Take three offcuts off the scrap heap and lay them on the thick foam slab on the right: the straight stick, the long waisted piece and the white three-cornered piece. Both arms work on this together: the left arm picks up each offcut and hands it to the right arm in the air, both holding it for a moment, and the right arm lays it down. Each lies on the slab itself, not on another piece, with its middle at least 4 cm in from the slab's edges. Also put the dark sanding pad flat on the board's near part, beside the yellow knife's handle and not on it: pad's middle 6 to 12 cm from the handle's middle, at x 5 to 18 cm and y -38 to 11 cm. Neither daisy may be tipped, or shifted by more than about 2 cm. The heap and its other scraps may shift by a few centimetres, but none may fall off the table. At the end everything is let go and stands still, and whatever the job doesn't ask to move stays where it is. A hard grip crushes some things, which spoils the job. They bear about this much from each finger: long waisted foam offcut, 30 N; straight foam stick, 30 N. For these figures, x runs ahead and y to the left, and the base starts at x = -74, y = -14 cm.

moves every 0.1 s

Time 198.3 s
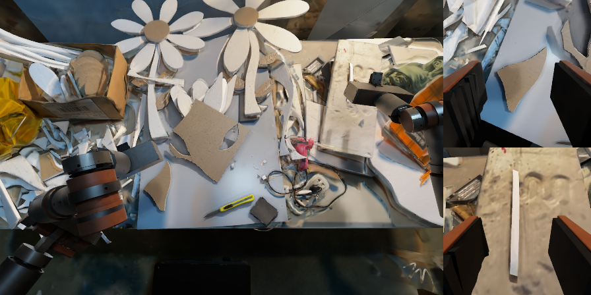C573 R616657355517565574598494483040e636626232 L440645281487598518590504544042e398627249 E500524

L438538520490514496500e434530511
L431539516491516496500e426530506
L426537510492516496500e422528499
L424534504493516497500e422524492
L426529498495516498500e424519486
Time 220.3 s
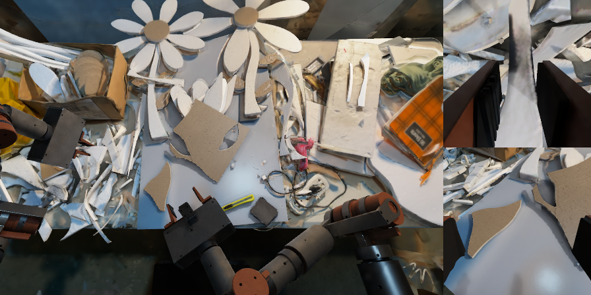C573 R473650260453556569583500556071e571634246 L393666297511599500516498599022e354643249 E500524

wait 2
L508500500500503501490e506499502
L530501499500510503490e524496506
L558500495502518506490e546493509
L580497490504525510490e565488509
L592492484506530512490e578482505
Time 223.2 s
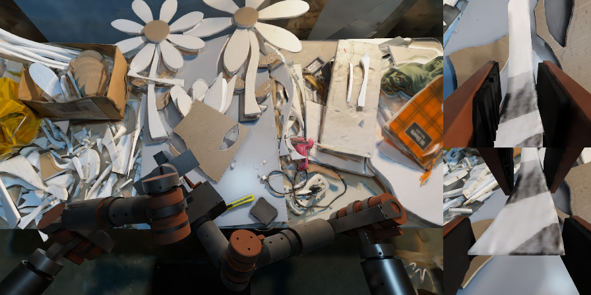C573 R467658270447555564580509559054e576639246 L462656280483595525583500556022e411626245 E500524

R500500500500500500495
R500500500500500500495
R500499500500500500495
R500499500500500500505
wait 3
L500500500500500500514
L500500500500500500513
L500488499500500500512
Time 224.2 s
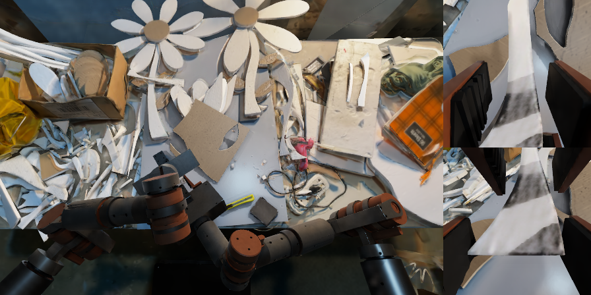C573 R467658270447555564580509559054e576639246 L462655281482595526583500556037e411626245 E500524

L500477499500500500507
L497467500
L494462500e511486495
L483464488
L476469475
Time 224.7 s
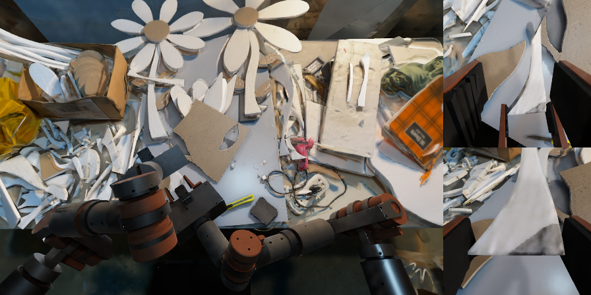C573 R467658270447555564580509559054e576639246 L456638277482595526583501556041e414620244 E500524

L485483486
L497496498
hold
hold
hold
R506502506500501500500e505500500
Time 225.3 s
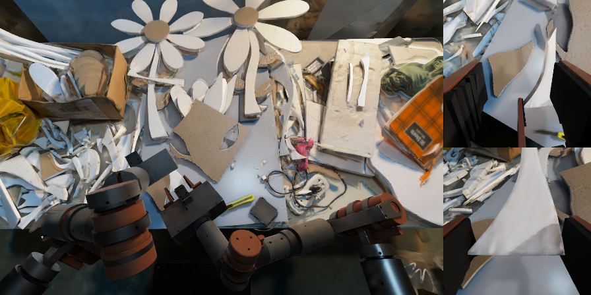C573 R467658271447555564580509559054e578638246 L453635275482595526583500556041e413620244 E500524

R522506521499505498500e517499502
R545512540499510496500e533497502
R568515555498514495500e549496501
R590517564497517494500e562494497
R609517567497520494500e571491492
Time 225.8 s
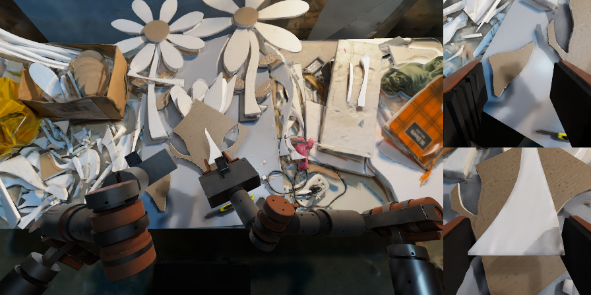C573 R494664291464561571590504543054e595637246 L453635275482595526583500556041e413620244 E500524

R626516563497523494500e576488485
R637512554497524493500e577486478
R642508543497524494500e574484471
R641503530498523495500e570483465
R634499516498522495500e562483462
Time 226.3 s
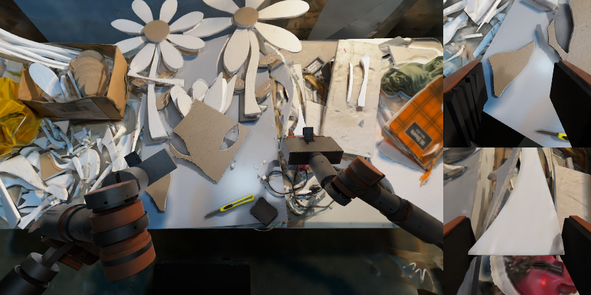C573 R571670317505567574600494498053e636629232 L453635275482595526583500556041e413620244 E500524

R619497505498520496500e551483462
R599495499498517497500e541485465
R574495496499512498500e529489472
R544496496500507499500e518493482
R517498498e507497493
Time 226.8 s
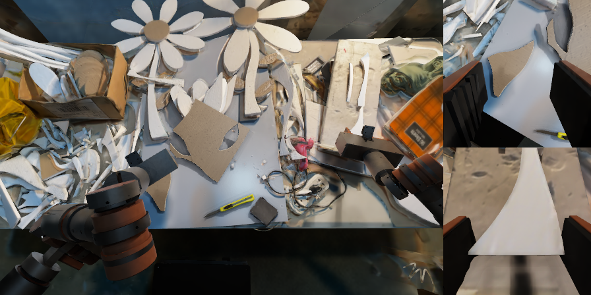C573 R610668316525568569596490475053e653623217 L453635275482595526583500556041e413620244 E500524

R503499500
hold
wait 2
R500506500
R500512500
R500509499
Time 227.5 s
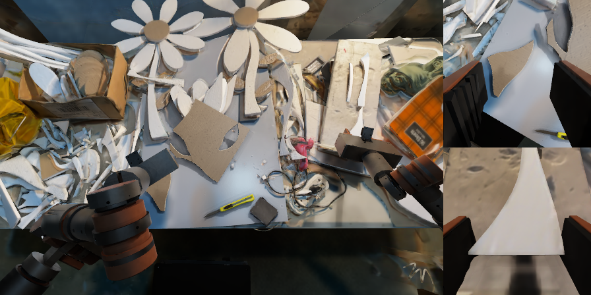C573 R611670315525568569596490475053e653624217 L453635275482595526583500556041e413620244 E500524

R500509499
R500512500
R500509500
R500505500
R500505500
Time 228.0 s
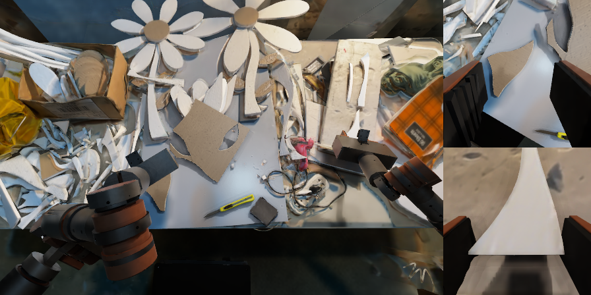C573 R611674315525568569596490475053e653625216 L453635275482595526583500556041e413620244 E500524

R500504500
R500503500
R500501500500500501514
R500500500500500501514
R500490500500500500505
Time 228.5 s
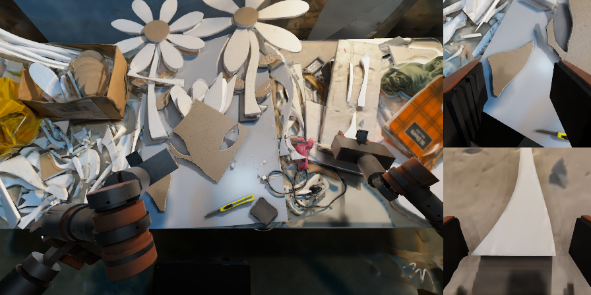C573 R611675315524568569596491475067e653625216 L453635275482595526583500556041e413620244 E500524

R500480500
R500465499
R499455496
R497450488
R495450481
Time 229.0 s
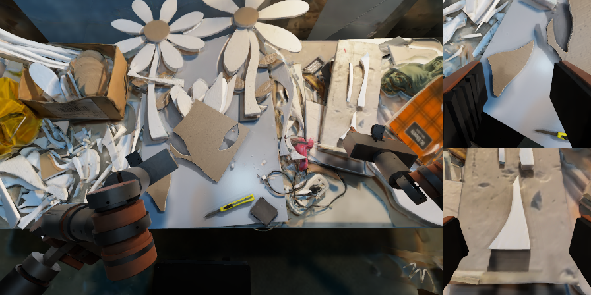C573 R610659312525569568596490475067e654620217 L453635275482595526583500556041e413620244 E500524

R495458477
R494465474
R497481485
R499494497
hold
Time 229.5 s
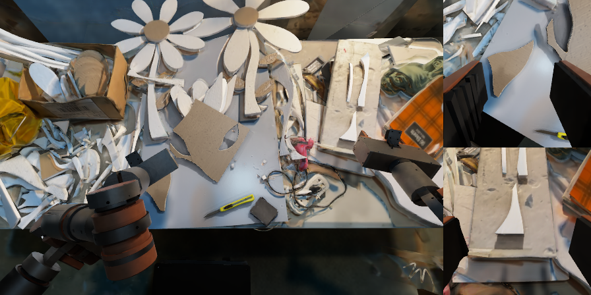C573 R608644303524568569596491475067e655614215 L453635275482595526583500556041e413620244 E500524

hold
hold
hold
hold
hold
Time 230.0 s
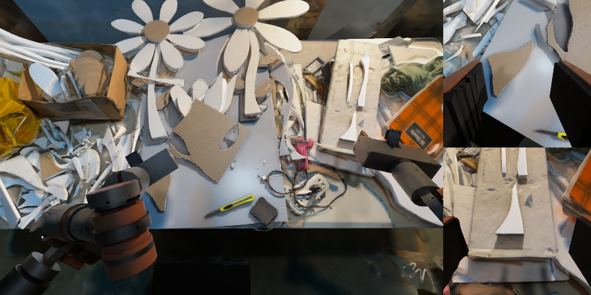C573 R608644303524568569596491475067e655614215 L453635275482595526583500556041e413620244 E500524

hold
hold
hold
hold
hold
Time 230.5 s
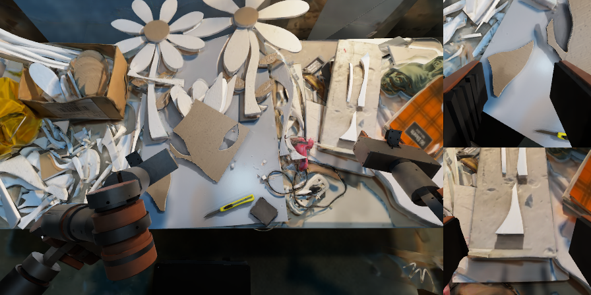C573 R608644303524568569596491475067e655614215 L453635275482595526583500556041e413620244 E500524

done
